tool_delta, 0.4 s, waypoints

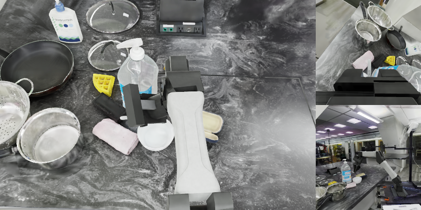R -39 614 356, -71 69 13, -19 -36 91, 8. Camera 757, 1 84 54, 100 -1 0

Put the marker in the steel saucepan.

R523497481500500501492
